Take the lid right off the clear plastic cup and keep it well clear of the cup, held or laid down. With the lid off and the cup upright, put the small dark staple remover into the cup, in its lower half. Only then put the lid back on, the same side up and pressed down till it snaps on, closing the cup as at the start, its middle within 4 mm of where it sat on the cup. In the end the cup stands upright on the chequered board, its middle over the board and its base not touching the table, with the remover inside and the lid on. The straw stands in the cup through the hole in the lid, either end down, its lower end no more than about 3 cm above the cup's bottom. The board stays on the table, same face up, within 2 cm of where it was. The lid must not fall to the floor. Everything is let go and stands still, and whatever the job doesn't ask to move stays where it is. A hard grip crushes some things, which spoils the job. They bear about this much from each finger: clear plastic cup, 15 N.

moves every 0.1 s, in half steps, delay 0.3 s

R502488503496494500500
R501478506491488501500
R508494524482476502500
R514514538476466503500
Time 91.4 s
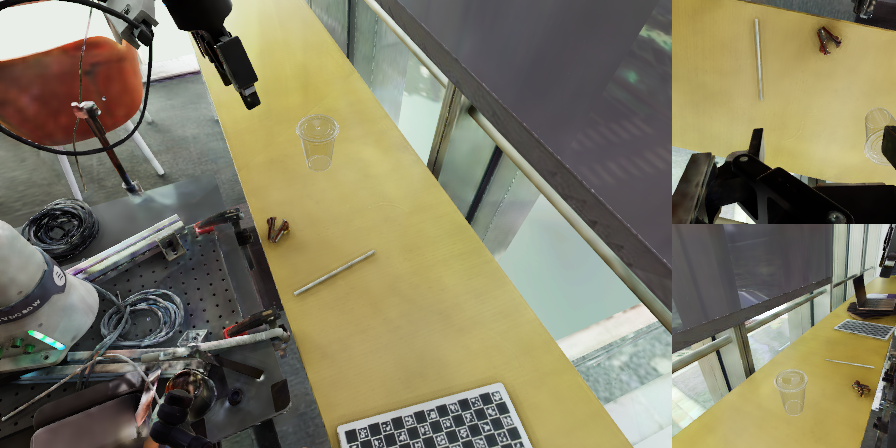C553 R471600381522597495447516583088e357514319

R521538553470460505500
R527554563466458507500
R533562569466456507465
R536564574466454507465
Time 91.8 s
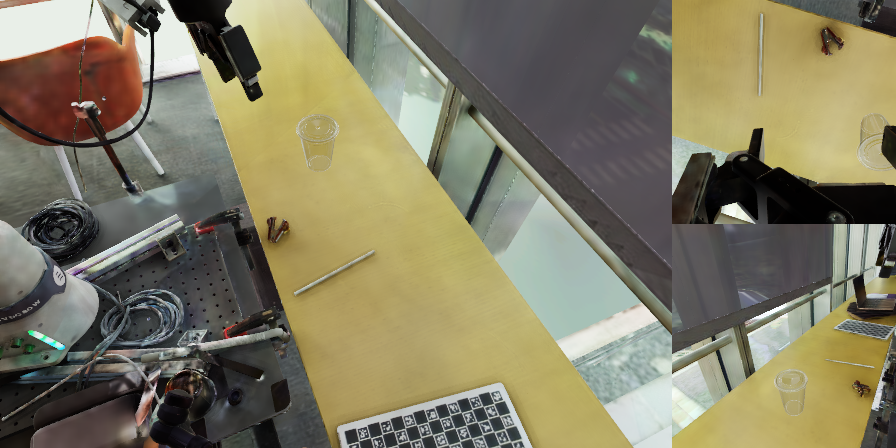C553 R471600384523597491439522576088e360513321

R539562575468454506468
R540562576470454505478
R539560579470454505487
R539560579470454505500
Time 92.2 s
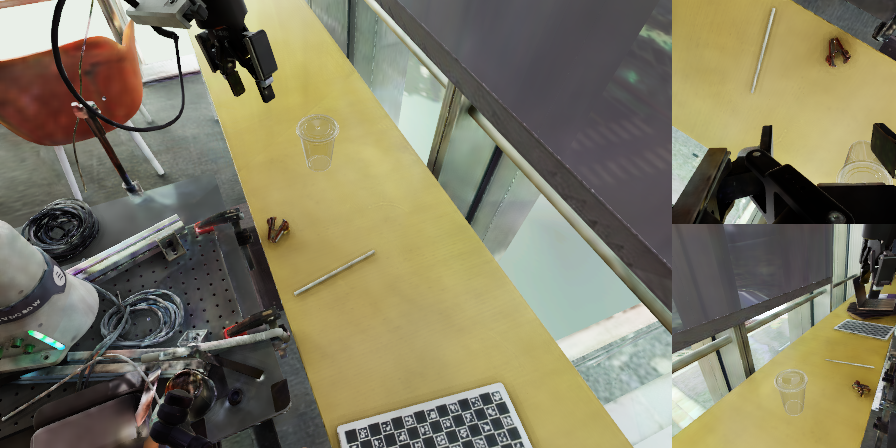C553 R473609393524595479425532558071e372510329

R539560579469454507500
R538560577469454507500
R537560576466454507500
R537560576466456507500
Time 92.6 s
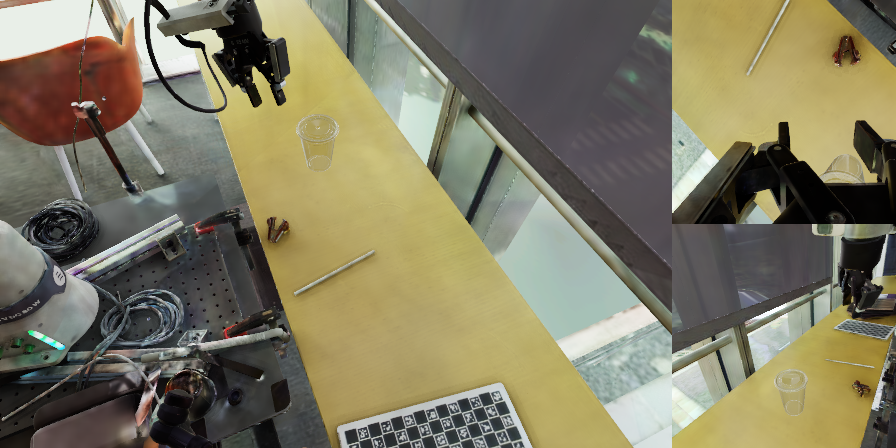C553 R477619403528592471414537534053e387510338

R536558574465456505500
R537558576465456505500
R537558576465456505500
R537558576465456505500
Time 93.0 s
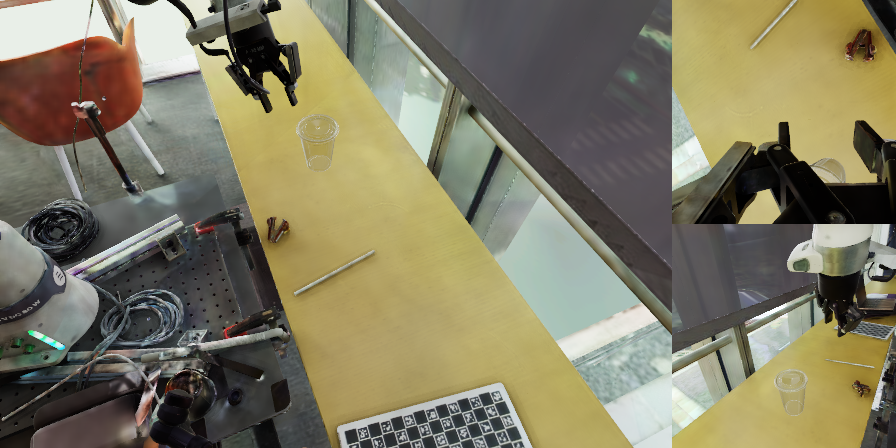C553 R480629414533587465408538508053e401514347

R537560576467456504500
R536560574467458504500
R529540555476470503500
R527540544478476502500
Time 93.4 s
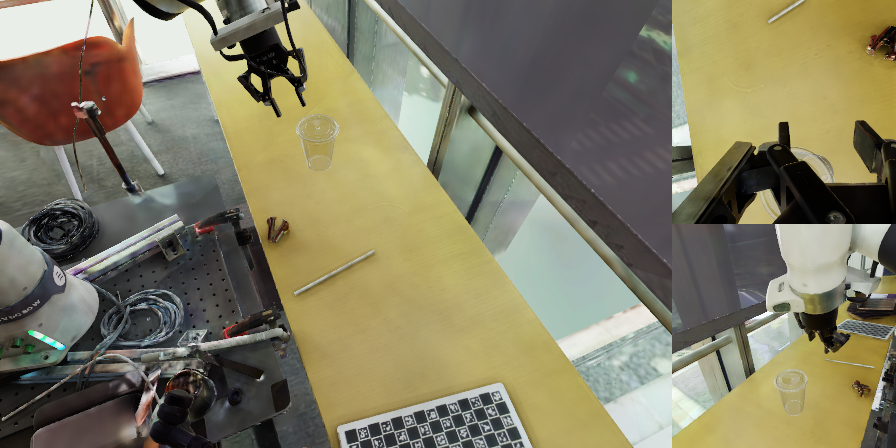C553 R484639424540582460409536481053e412521357

R527536533481478500500
R526534526481480500500
R523528521486484500500
R520522513487486498500
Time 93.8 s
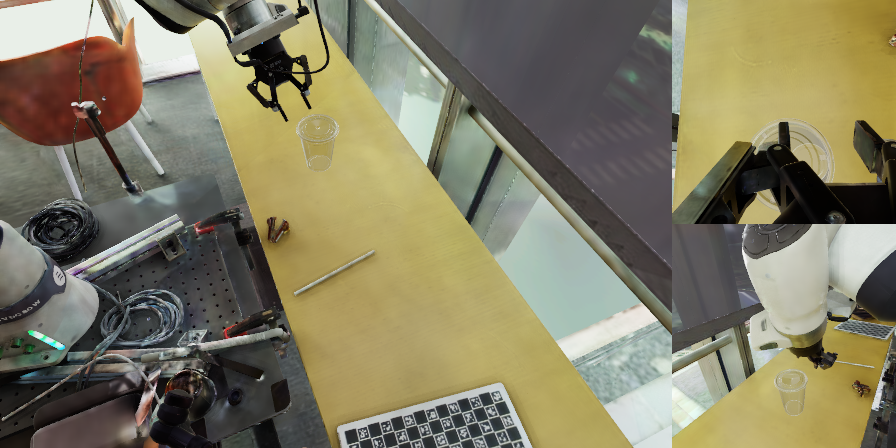C553 R486647432545578458412531463053e419529366

R520516509490490499500
R518512506490492499500
R517510504492492498500
R517510504492492498500
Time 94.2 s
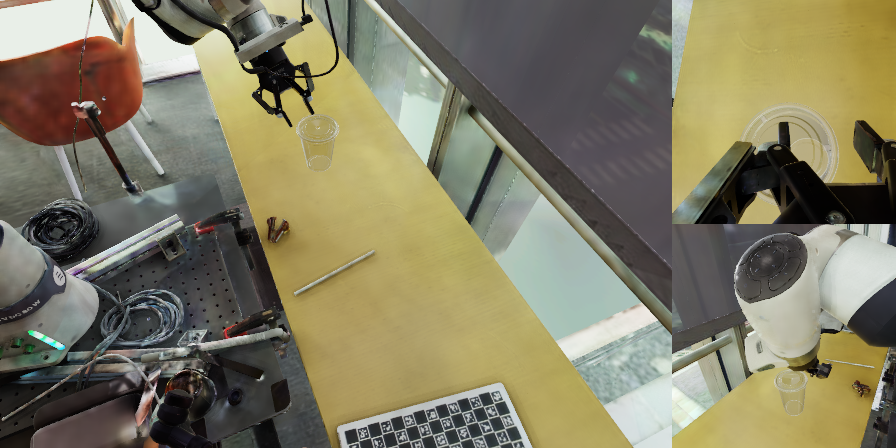C553 R487654435548577457415528455053e422534370

R514510503493492497500
R514510503493492497500
R514504503493494497500
R515500505495496496500
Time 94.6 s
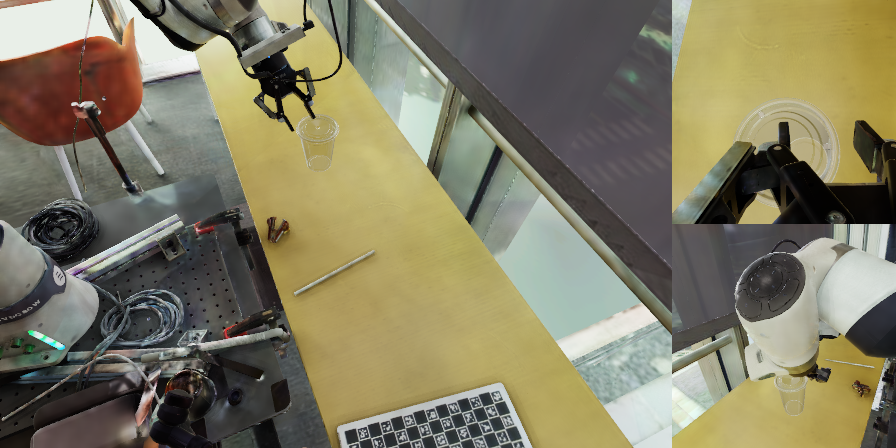C553 R487657435548576457416526452053e424536371

R515494505496496498500
R515492505
R514490503
R514490503
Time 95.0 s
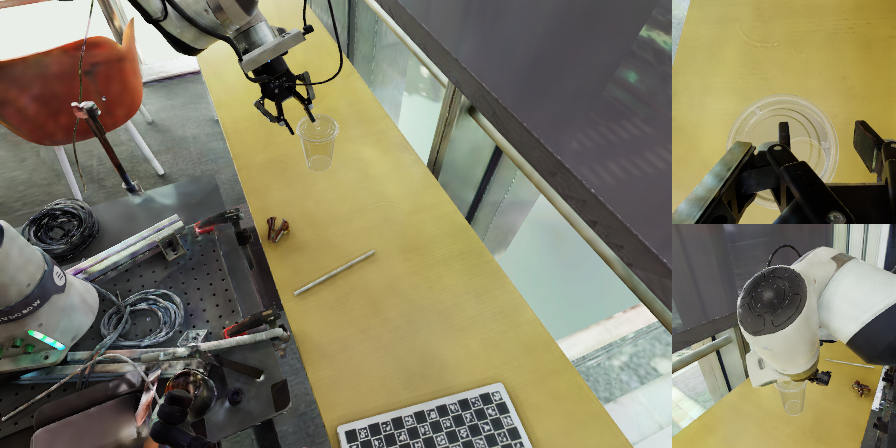C553 R487659435549575456417525450053e424537372

R511492503
R507494500
hold
hold
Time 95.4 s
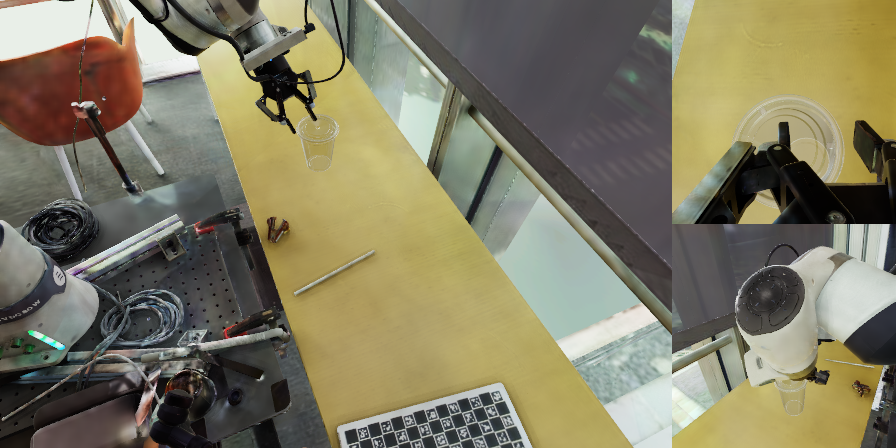C553 R489658435550575456418526450053e424537372

hold
hold
hold
R500508500
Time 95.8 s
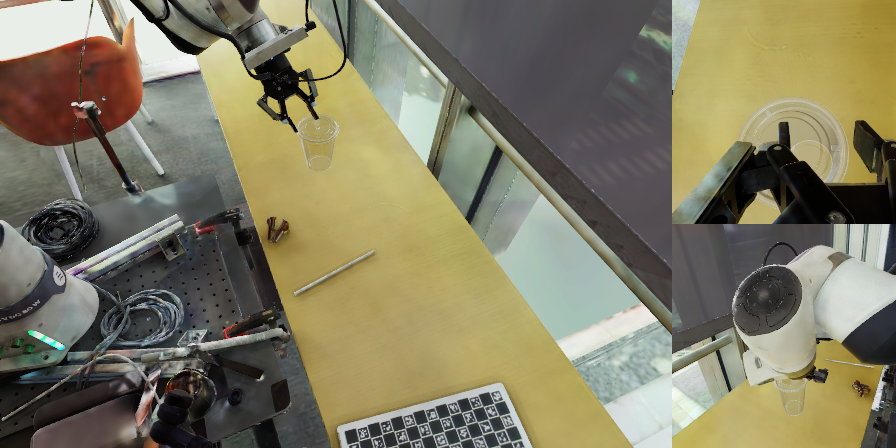C553 R489658435551574456418526449053e424538373

R500516500
R501524502
R501528502
R500522504
R501520506
R500520507
R500518507
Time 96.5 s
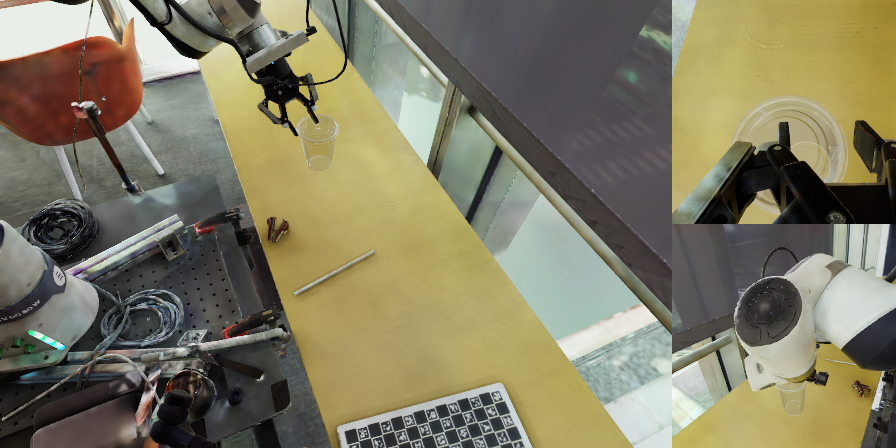C553 R489660435551574455418524448053e425539374

R500514507
R500510507
R500508507505502497500
R499506506505502497500
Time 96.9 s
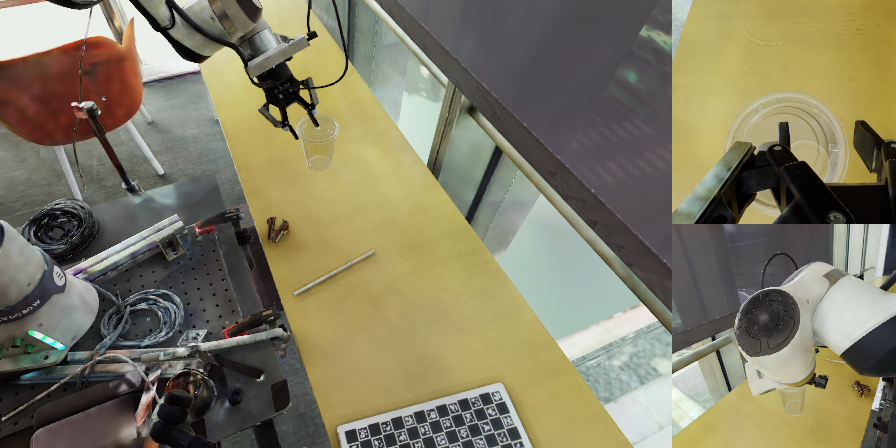C553 R489663435550573455418524447053e425540375

R499504506505502497500
R498504504506502499500
R499504503
hold
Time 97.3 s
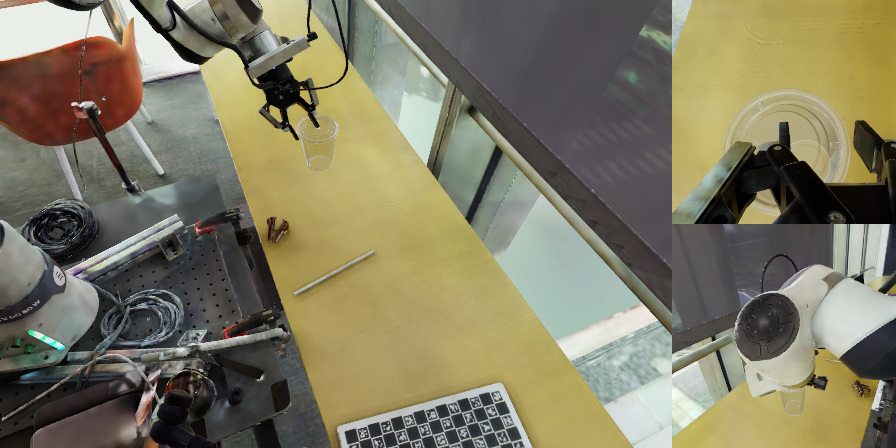C553 R490663435551573455418524447053e426541375

hold
hold
R498502497
R498500497
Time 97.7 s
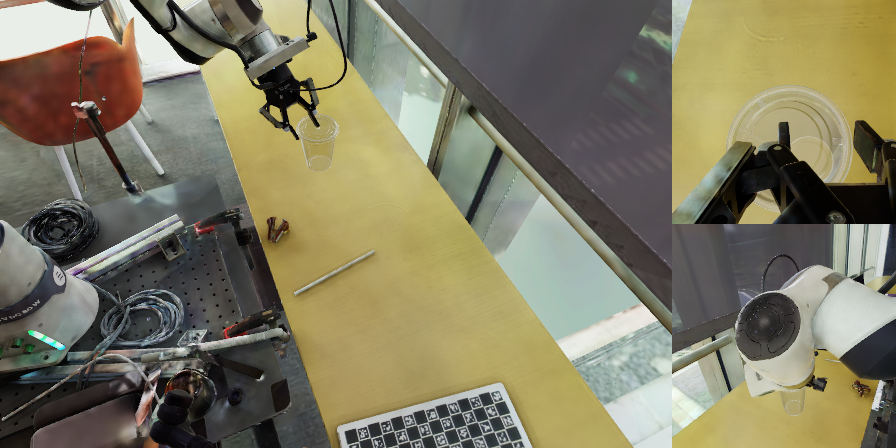C553 R490664436551574456418526449053e426541375

R498502497
R498504497
R501504497
R501506497
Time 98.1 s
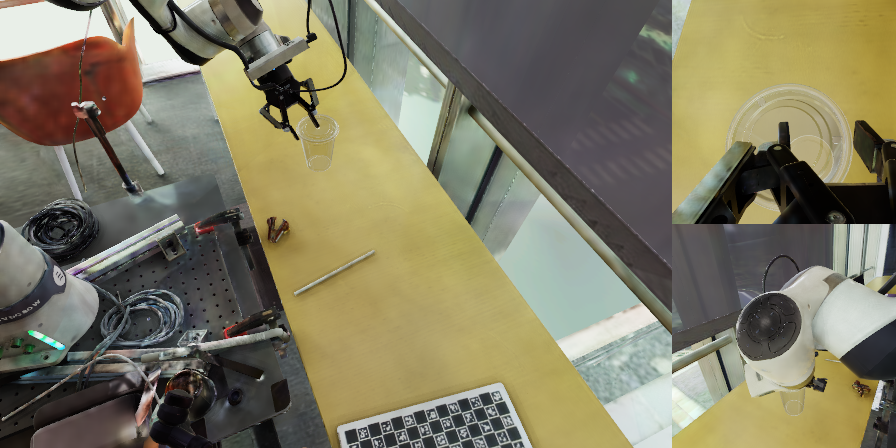C553 R489664436551574456418526449053e426541375

R502506499
R502508499
R500506500
R500506500
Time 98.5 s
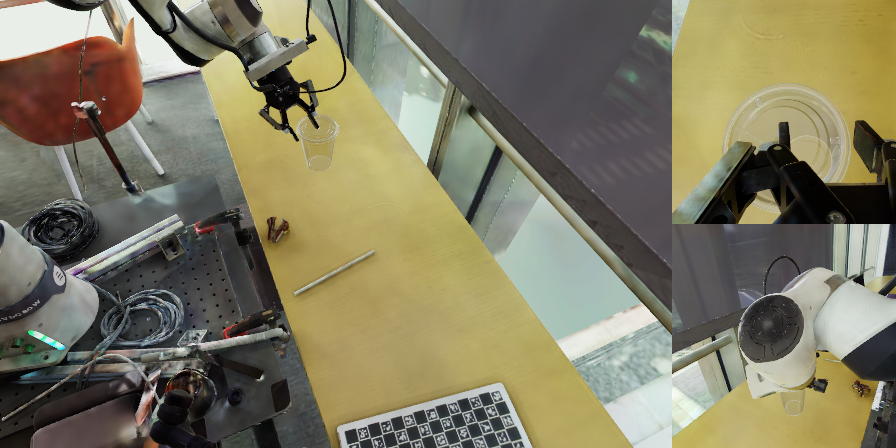C553 R489665436551574456418526448053e426541375

R500506500
R500506500
R500506500
R500504500
R500504500
R500504500
R500504500
R500504500
R500504500
R500504500
R498504501
R498504501500502500460
R498504501500502500460
R498504501498502501460
R493508497498502501460
R493508497498500501460
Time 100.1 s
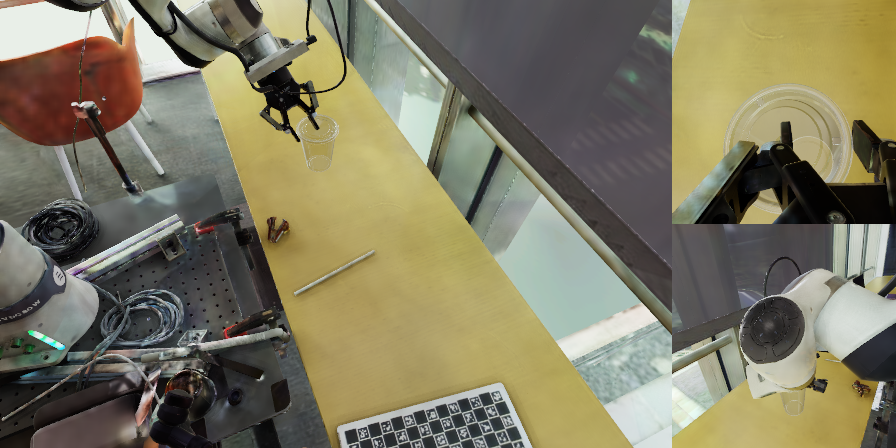C553 R490665436551574456418526449047e426541375

R493508497498500501460
R493508497
R493508497
R493508497
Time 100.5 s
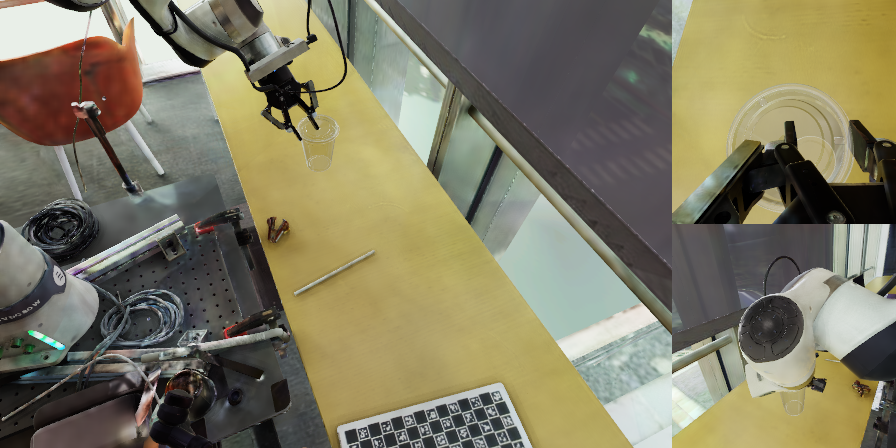C553 R490664436552574457418527449045e426541375

R493508497
R494514499
R496518500498500504490
R496526500496500505490
R494532499495502508490
R488530496491500512490
R484528493489500516490
R480526491486500523490
R475526487484502527490
R472524485481502530490
R468526482479502531490
R465526482481502533490
R465526482479502534490
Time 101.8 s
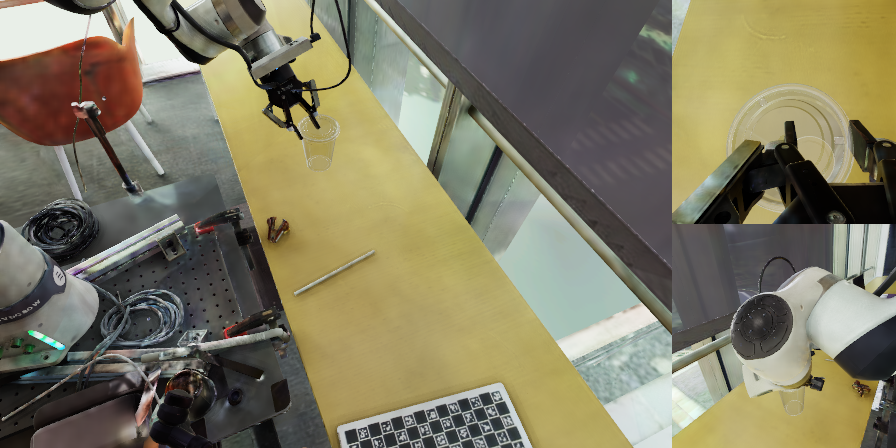C553 R491664436549574455418523448045e426542376

R466526483480502536490
R469526484480502536490
R471526487482502535490
R475524490483502534490
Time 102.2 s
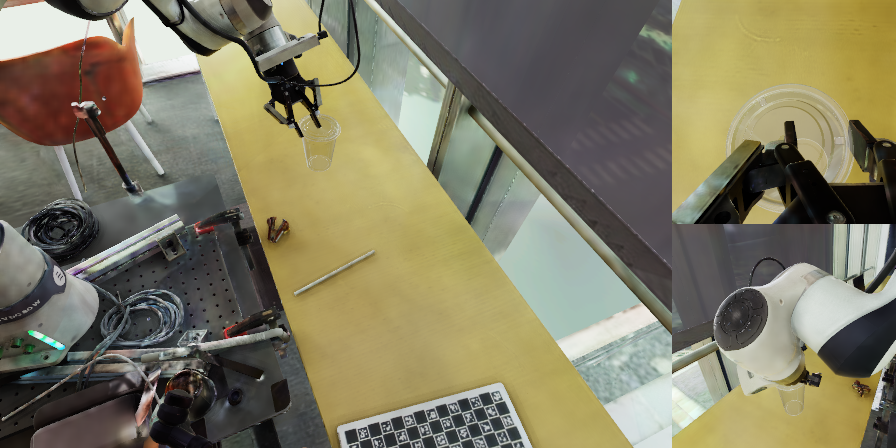C553 R491663436544575451417514447045e427544377

R476520491486502530490
R477516493488502526490
R477508493492502521490
R478500495493502516490
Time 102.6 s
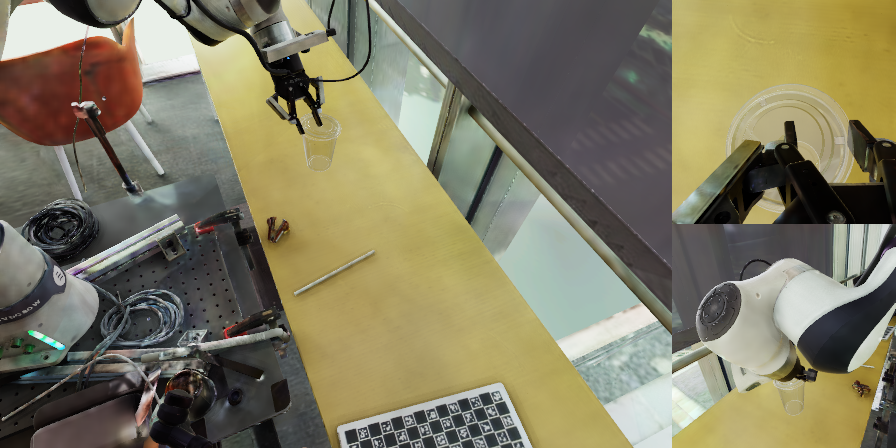C553 R492661437539575447416505446045e429546378

R477490493497502511490
R477480493500502504490
R476472491503500498490
R476464491508500490490
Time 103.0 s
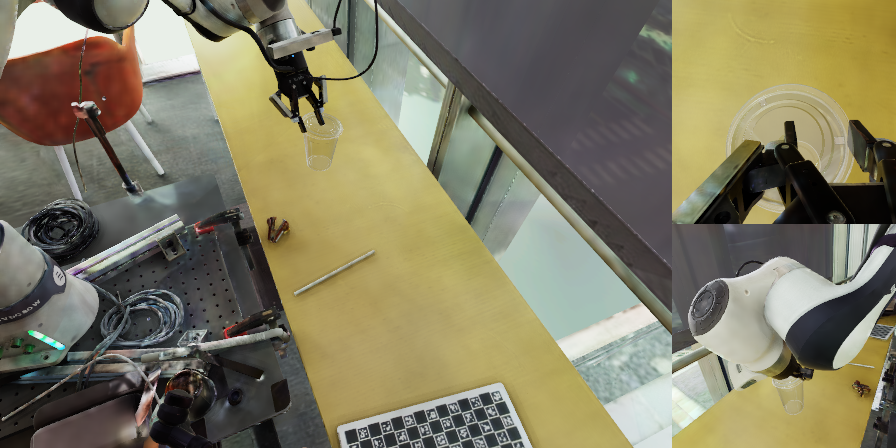C553 R493661437536576446415502447045e429548378

R478462490510500486490
R482458490511500484490
R488456488508498486490
R493458488505498490490
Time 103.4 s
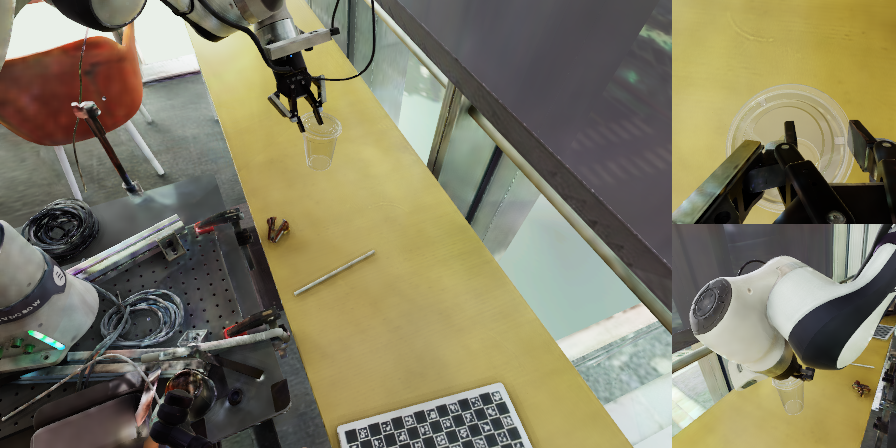C553 R492661437537576447415505448045e429547378

R495460489502498492490
R496462490501498494490
R497464492
R497466495
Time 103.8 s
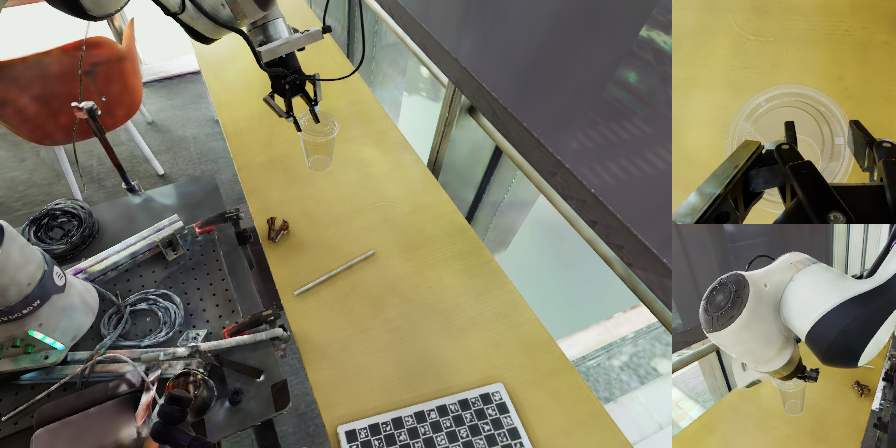C553 R490660437540577450415511448045e427544376

R497468495
R496478498
R496488498
hold
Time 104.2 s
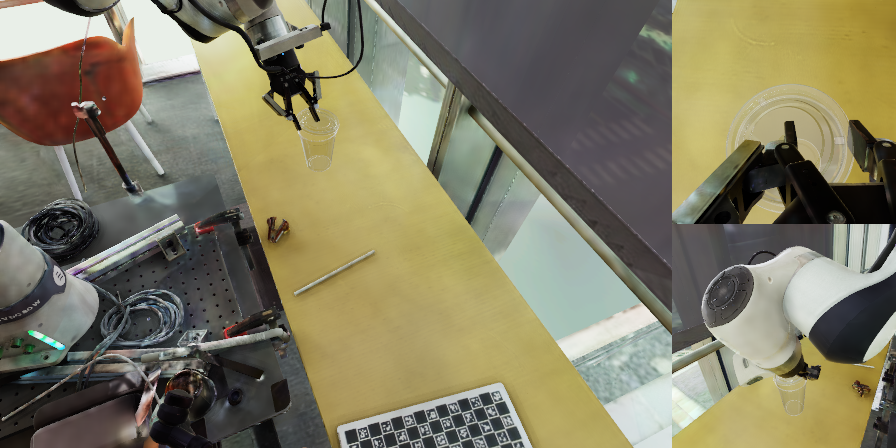C553 R490658436541576450415512448045e427542375

R500506500
R501508502
R502506503
R503504505
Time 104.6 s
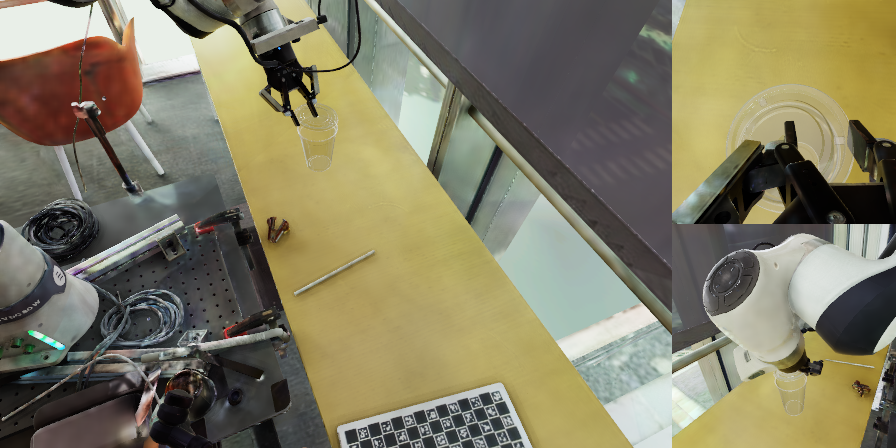C553 R489655436543576451416513447045e425539374

R503504505
R503504505
R503504505
R503504505
R503504505
R505488490500508500490
R508472474500516500490
R510456452499530498490
R506442430497540499490
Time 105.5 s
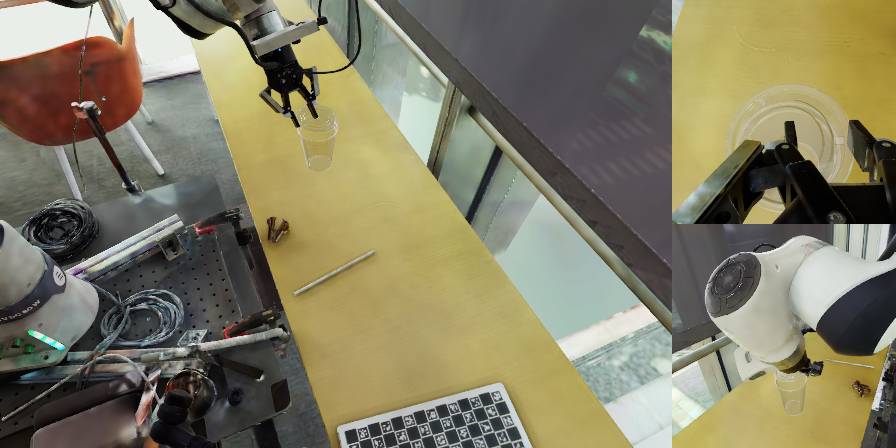C553 R490655436542576451416513448044e425539374

R503432418497550499490
R501428410498554501490
R500440413498558501490
R499456414498558501490
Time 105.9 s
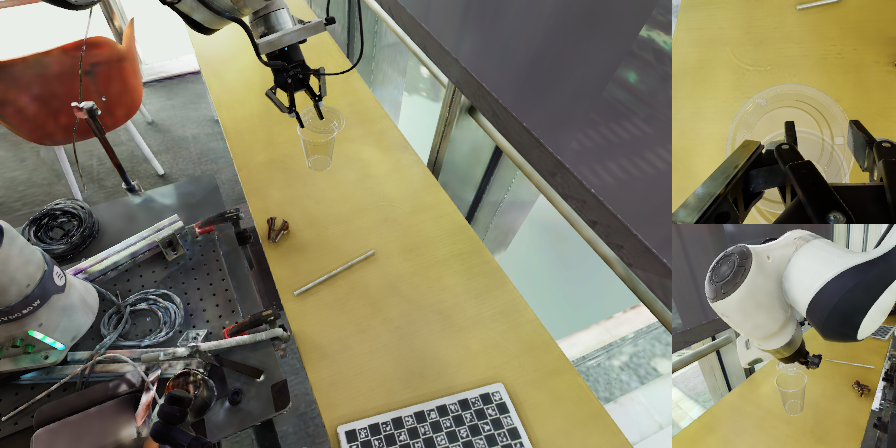C553 R493652430537576446410515459044e427539372

R497482422497558499490
R494502429496558500490
R490524438497558502490
R491540447497560502490
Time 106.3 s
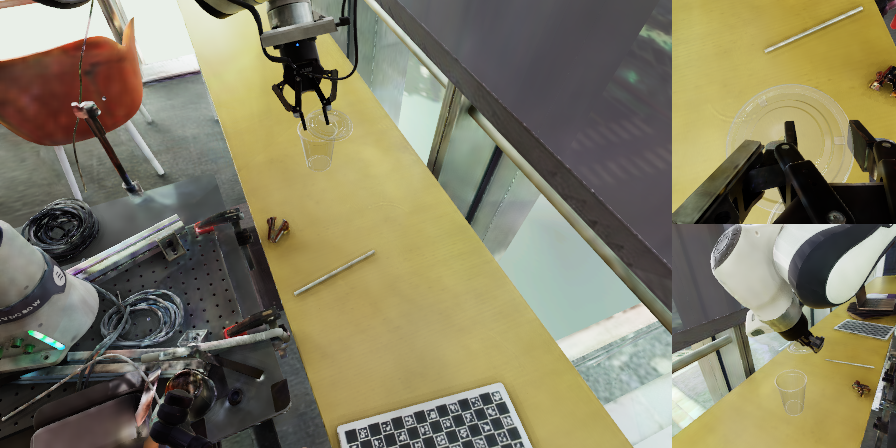C553 R496645418522576438403516484044e428537368

R492556453498560504490
R494566457498560504490
R495574461498560504490
R494578464497560502490
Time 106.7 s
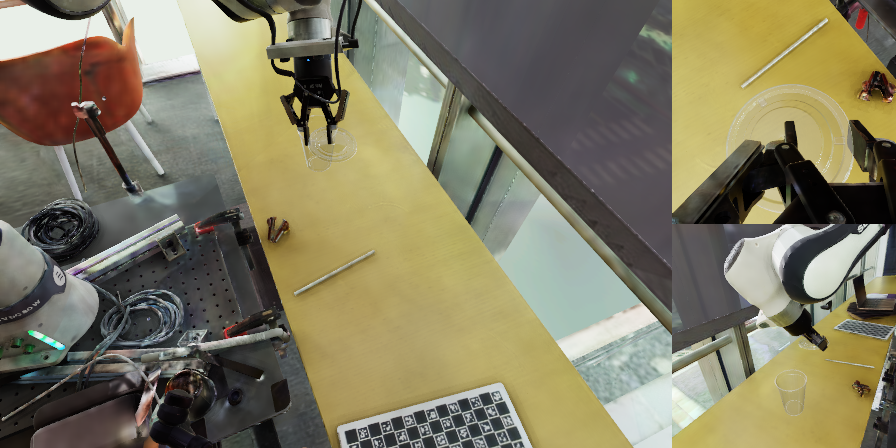C553 R497649408506575435402518512044e431539367

R493580466497560502490
R493580469497560502490
R492552484498542504490
R495554484499542503490
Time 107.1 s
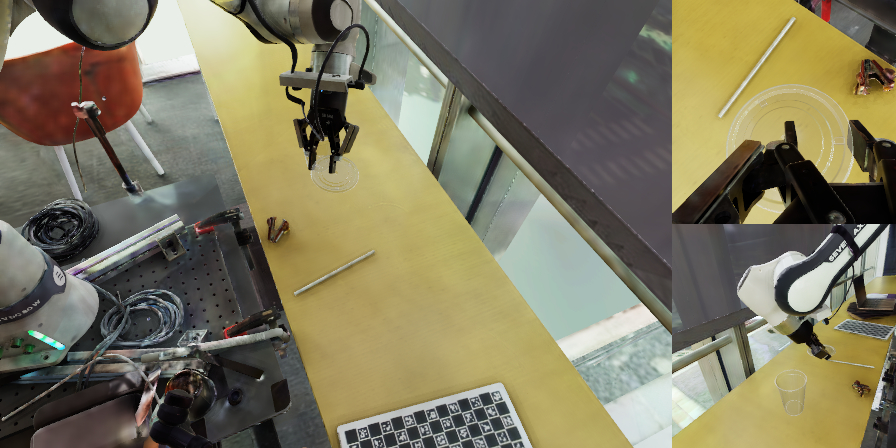C553 R498661401488576436410519539044e438547367

R496558486501546502490
R496564486501546502490
R499566487501542502490
R500560493501536502490
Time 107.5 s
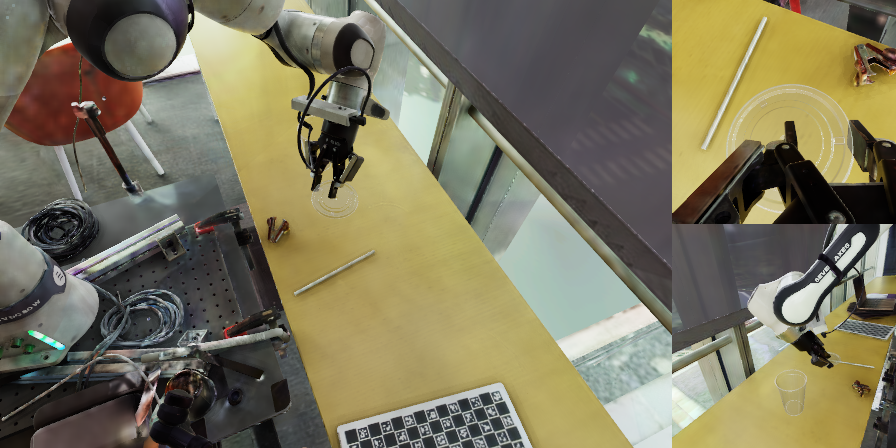C553 R498672396473575439421519558044e444555367

R497552502501528502490
R496540509500520500490
R494532513500514500490
R495524515501512502490
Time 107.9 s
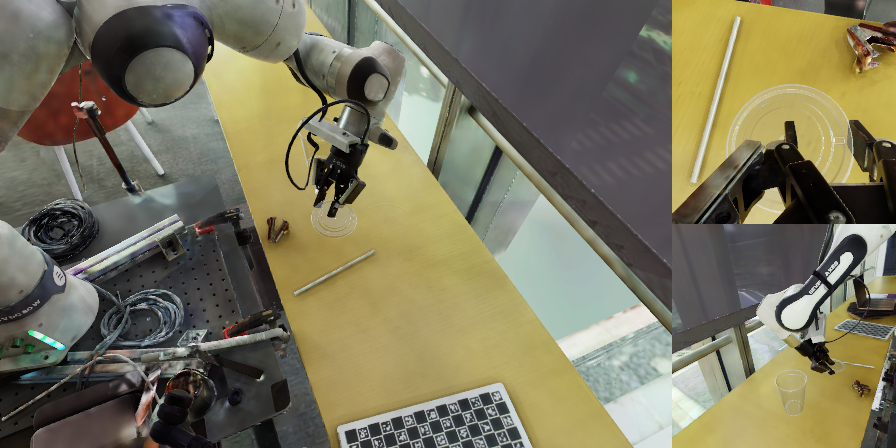C553 R499682392462575445434519572044e448561365

R494518513501510502490
R496514512501508502490
R496514509501506502490
R496514509503506501490
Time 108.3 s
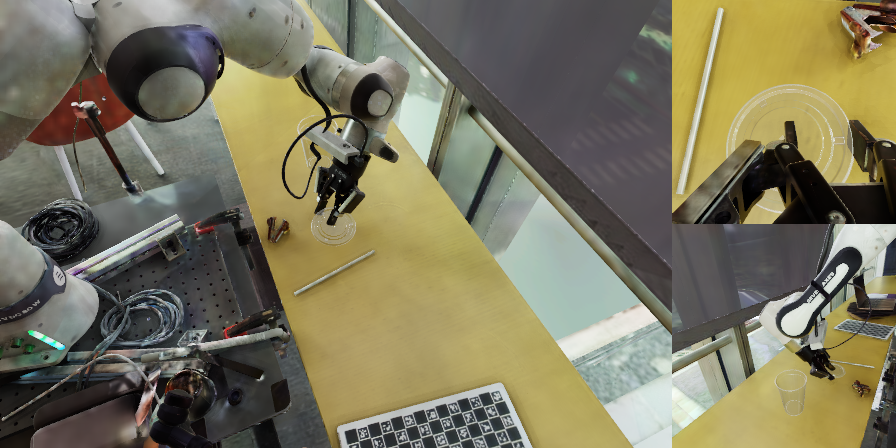C553 R498688392459575448438520576044e450566365

R496514509
R495508510
R494504509
R494504509
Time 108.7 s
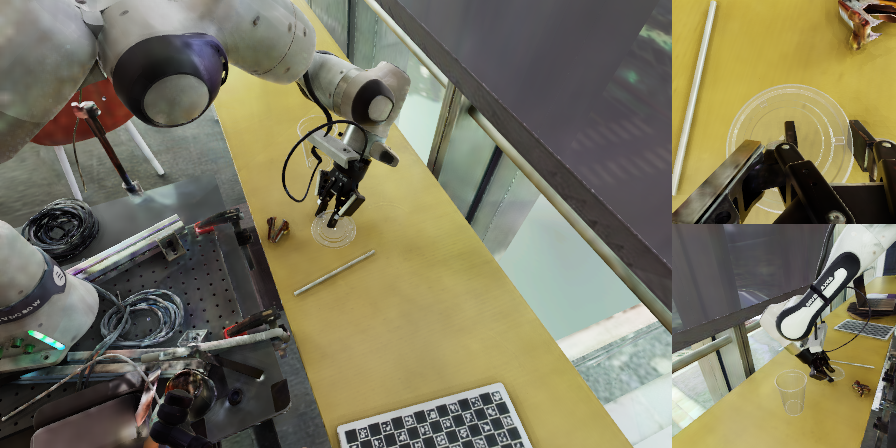C553 R499690392459575448439520577044e451568365

R494504509
R494504509
R494504509
R495504508501502502514
R495504508500500500509
R497504507498500501509
